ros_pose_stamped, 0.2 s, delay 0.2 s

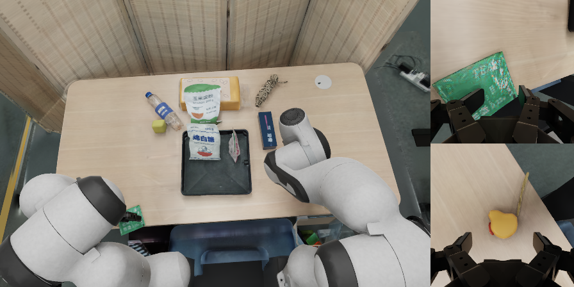R 362 -259 146, -17 -32 -93, -89 45 0, 85. L 203 380 27, 2 -51 -86, -1 -86 51, 50. Camera 34 48 1194, 38 1 -93, 0 -100 -1
right_pose: {position: {x: 0.3621, y: -0.2591, z: 0.1459}, orientation: {x: 0.517, y: -0.836, z: 0.095, w: 0.158}}
right_gripper: {position: 0.0849}
left_pose: {position: {x: 0.2026, y: 0.3797, z: 0.0271}, orientation: {x: 0.964, y: -0.004, z: 0.010, w: 0.266}}
left_gripper: {position: 0.0498}

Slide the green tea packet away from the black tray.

right_pose: {position: {x: 0.3607, y: -0.2548, z: 0.1586}, orientation: {x: 0.517, y: -0.839, z: 0.092, w: 0.146}}
right_gripper: {position: 0.0850}
left_pose: {position: {x: 0.1959, y: 0.3796, z: 0.0264}, orientation: {x: 0.961, y: -0.013, z: -0.002, w: 0.276}}
left_gripper: {position: 0.0496}
